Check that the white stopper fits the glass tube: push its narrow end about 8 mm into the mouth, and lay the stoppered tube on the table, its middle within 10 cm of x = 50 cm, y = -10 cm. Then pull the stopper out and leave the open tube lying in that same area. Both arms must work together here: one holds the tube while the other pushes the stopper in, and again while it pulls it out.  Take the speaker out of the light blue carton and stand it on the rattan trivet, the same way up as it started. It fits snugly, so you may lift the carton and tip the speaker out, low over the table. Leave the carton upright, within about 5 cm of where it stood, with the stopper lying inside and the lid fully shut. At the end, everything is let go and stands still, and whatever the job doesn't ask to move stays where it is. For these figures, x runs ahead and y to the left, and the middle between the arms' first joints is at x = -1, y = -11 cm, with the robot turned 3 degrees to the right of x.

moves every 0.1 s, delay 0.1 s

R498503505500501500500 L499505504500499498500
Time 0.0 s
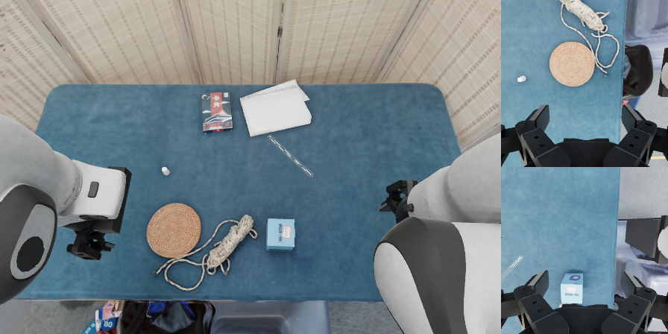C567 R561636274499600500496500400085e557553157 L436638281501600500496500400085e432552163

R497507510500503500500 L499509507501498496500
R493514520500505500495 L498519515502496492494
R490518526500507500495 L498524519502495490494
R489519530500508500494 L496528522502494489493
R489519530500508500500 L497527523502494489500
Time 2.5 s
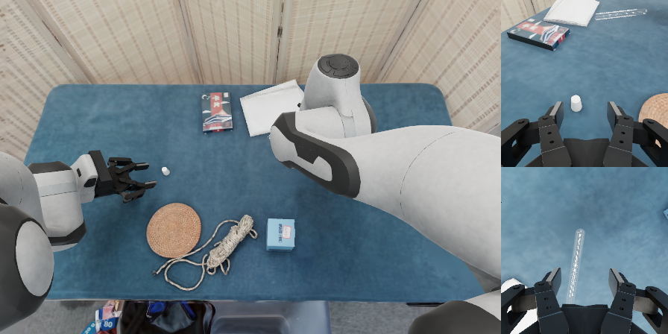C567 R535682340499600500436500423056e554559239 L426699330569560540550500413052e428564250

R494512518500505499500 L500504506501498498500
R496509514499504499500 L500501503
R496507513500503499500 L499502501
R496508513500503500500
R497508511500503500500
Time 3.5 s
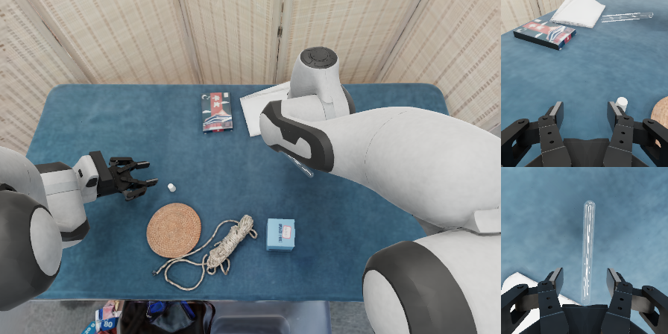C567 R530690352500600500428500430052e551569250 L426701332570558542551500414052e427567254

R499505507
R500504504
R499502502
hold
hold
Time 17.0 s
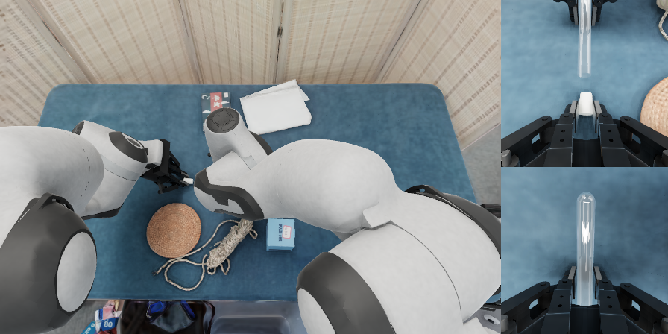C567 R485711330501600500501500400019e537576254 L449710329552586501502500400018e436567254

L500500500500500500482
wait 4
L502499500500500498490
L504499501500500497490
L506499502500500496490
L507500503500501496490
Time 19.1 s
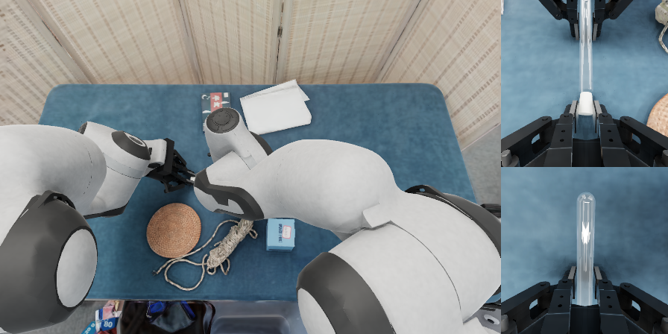C567 R485711330501600500501500400019e537576254 L455709330557582501501500400018e436568255

L504501501
L506501501
L506500501
L505500501
L503500501
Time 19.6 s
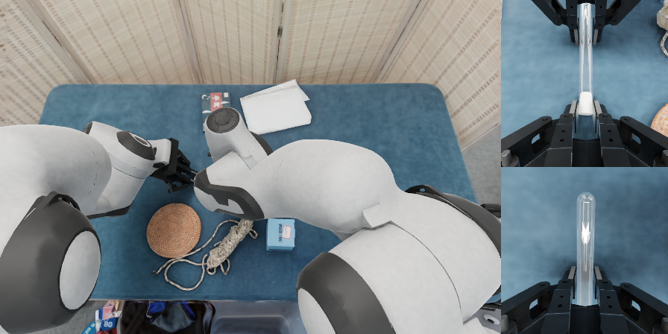C567 R485711330501600500501500400019e537576254 L457710330557582501501500400018e436568255

L502500500
L502500500
L502500500
L502500500
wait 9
R499500500 L500500501
R499499500 L499500501
R499499500500500500523 L499499501499500499524
R499498500500500500523 L499499501500500499524
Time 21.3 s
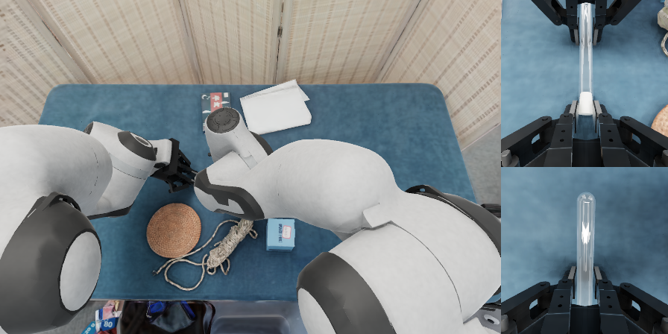C567 R485711330501600500501500400019e537576254 L457710330557582501501500400018e437568255

R499496500500500500523 L498496501500500499524
R503493503501501500515 L496494500500500500517
R505487505501501500507 L493489499500500500508
R504484503 L492486498
R504486502 L492488498
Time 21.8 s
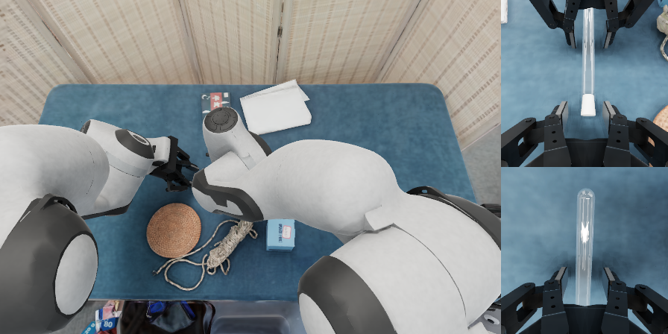C567 R484708330500600500502500400042e537575253 L457706331558582502502501400042e436567254

R504490502 L493492498
R505495503 L495497498
R504497503 L496498498
R504497503 L497499498
R504497503 L497499498
R504497503 L496499498
R504497503 L496499498
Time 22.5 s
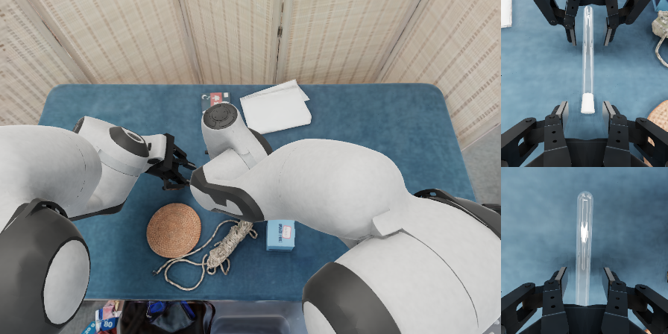C567 R484706330500600500502500400042e537573252 L456704331558582501501500400042e436565252

R503498502 L497499499
hold
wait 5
R500503500 L501502499
R500506500500501500500 L502504499
R500511501 L504508499499501500500
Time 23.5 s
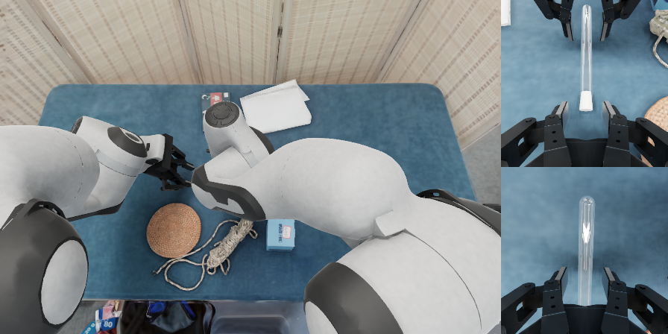C567 R485706330501600500501500400042e538573252 L455704330558582501501500400042e435566252

R500515501500501501500 L505511501
R500512502 L505512502
R499509502500501500500 L504510502
R499503502 L503507501
L502505502
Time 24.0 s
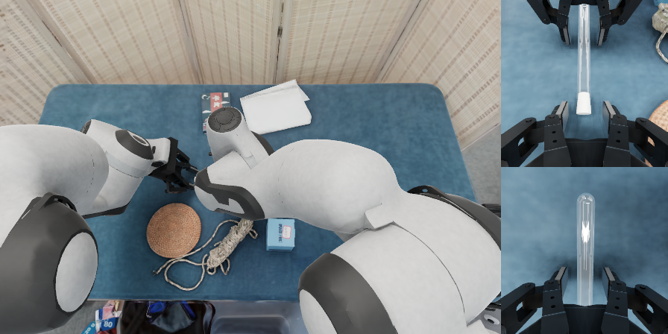C567 R485711330500600500500500400042e537576254 L457709330558582499500499400042e436568255

R500501500500500500460 L501503502501500500460
R500500501500500500460 L501501502501500500460
R500500500500500500461 L501501502501500500461
R500500500500500500470 L501501501500500500470
R500501500500500500479 L501501501500500500479
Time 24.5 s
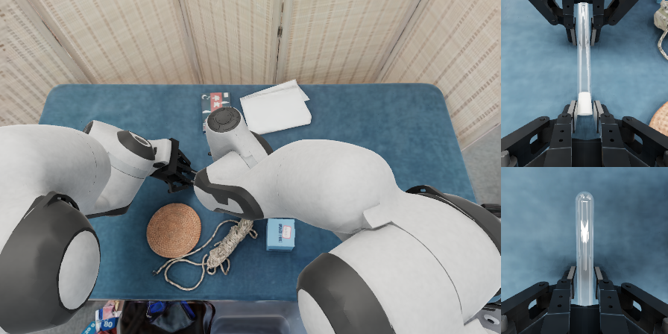C567 R485711330500600500500500400020e537576254 L457709330557582499500499400019e436568255

R500501500500500500481 L501501500500500500482
R500501500500500500481 L501501500500500500482
R500501500500501500481 L501501500500500500482
hold
hold
hold
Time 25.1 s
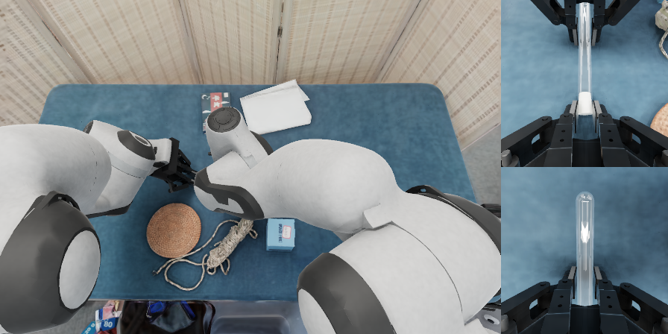C567 R485711330500600500499500400019e537576254 L457709330557582499500499400018e436568255

hold
L498500500
L496500500
L491499500
L486498500
L480492501
L479485501500501501490
R500500500500499500525 L481473503501503506490
R500500500500499500525 L483465504501504510490
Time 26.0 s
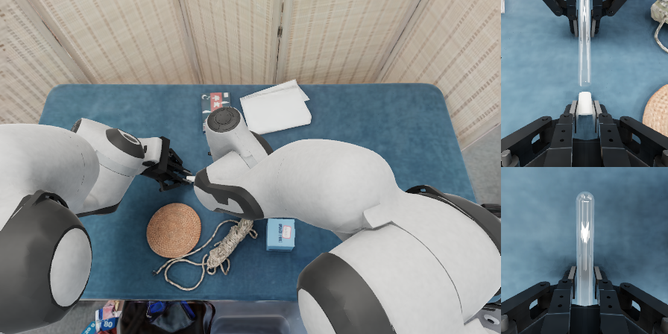C567 R485711331500600500499500400019e537576254 L451707330556583499499500400018e435567254

R500500500500500500525 L490474502500502508490
R500498501500500500517 L490476502500503509490
R500498501500500500509 L485475502501505512490
L488468505501504512490
R501490500500500500506 L489463504501504512490
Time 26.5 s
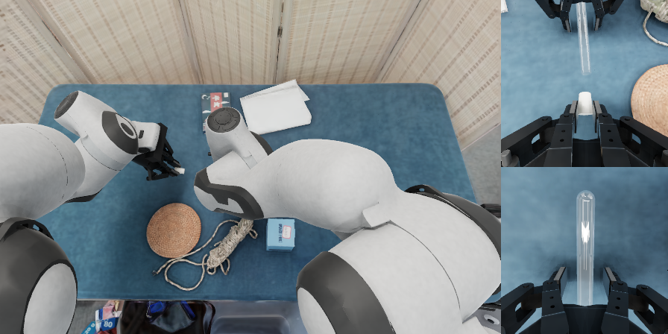C567 R485711331500600500499500400044e537576254 L445693333540592497491501400018e436560245

R501481499500500500506 L483466503501505516490
R504470495500500500506 L485467505501504514490
R507466490 L491473502501503509490
R506479492 L491491499500501504490
R510485488 L494498500
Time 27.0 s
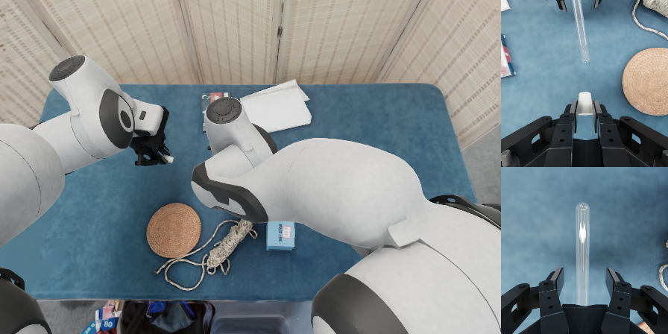C567 R487699329501600500499500400050e539569248 L441679334522598496484500401018e437554236

R514488483 L498497500
R520480478 L497497500
R520476478 L496497500
R519482478 L497498500
R519486478 L499499499
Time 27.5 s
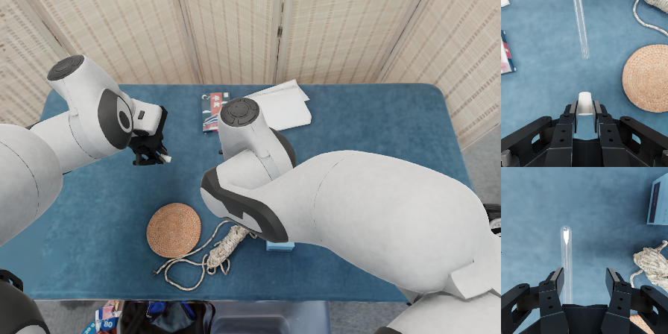C567 R495690321501600500499500400050e544560238 L440678335521598497484500401018e437554236

R521490477500500499505
R522494476500501498505
R522499474500501498507
R523500476500501498500
R524500476500501498507
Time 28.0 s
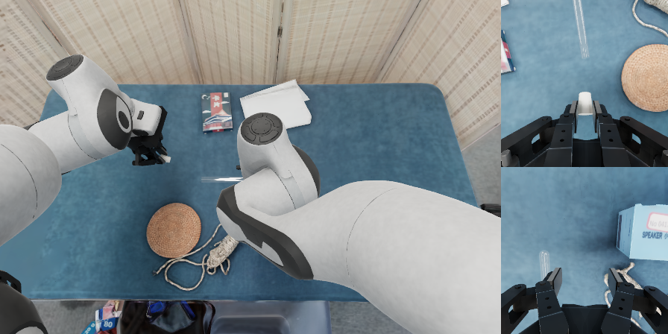C567 R507687309504600499498499400057e547553227 L440678334521598496484500401018e437554236

R524499476500501498500
R524499476501501498505
R523499475501501498500
R523499476500501497506
R521499478
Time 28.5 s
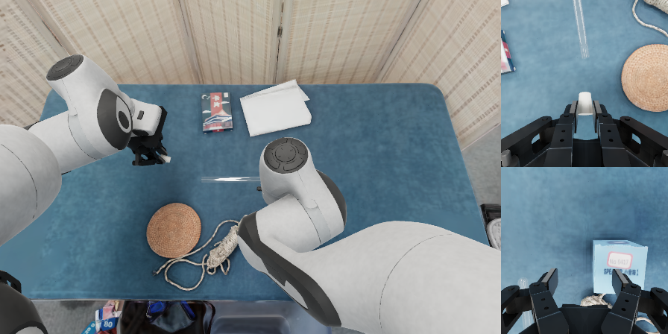C567 R520687297508600499496499400065e550548216 L440678334521598496484500401018e437554236

R515499486
R511499489501501499500
R510500490
R510500489
R509500491500500499500
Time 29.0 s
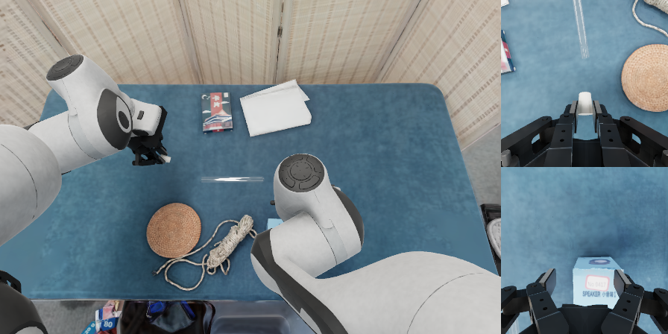C567 R527686290510599499495499400068e551546209 L440678334521598496484500401018e437554236

R507500493
R504499497
R505499496
R505499495500500499500
R506500494
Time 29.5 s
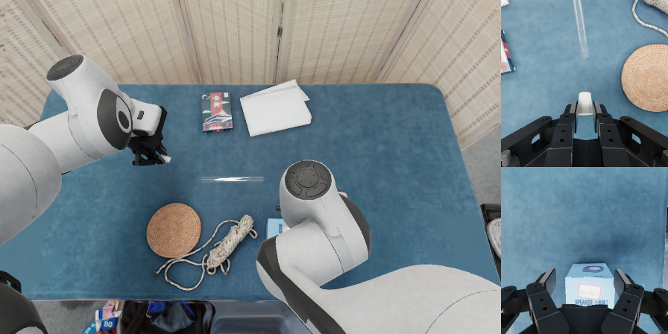C567 R530686288511599499495499400068e552546206 L440678334521598496484500401018e437554236

R505500495
R504500497
R502500499
hold
hold
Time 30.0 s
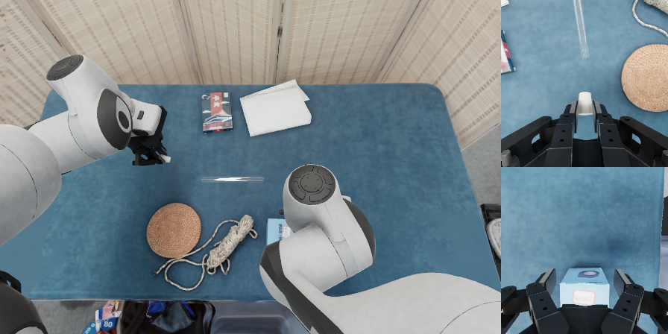C567 R531686286512599498495499400068e552546205 L440678334521598496484500401018e437554236

hold
R501501500501501499460
R501503500501501498460
R501510499501500497460
R501515500500500497460
R501521500500501498461
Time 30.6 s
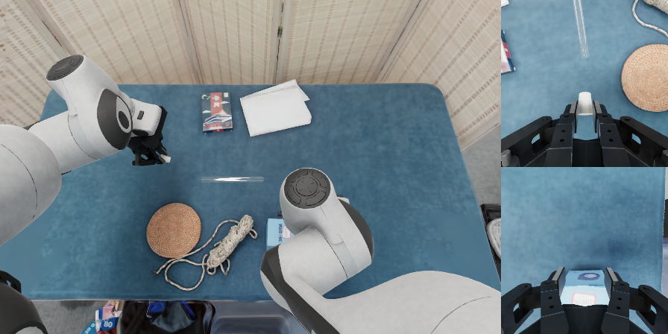C567 R532688286515599499495500400042e552546207 L440678334521598496484500401018e437554236

R500523502500501499470
R497519502501500500479
R494514502501500500488
R494505502
R494502501
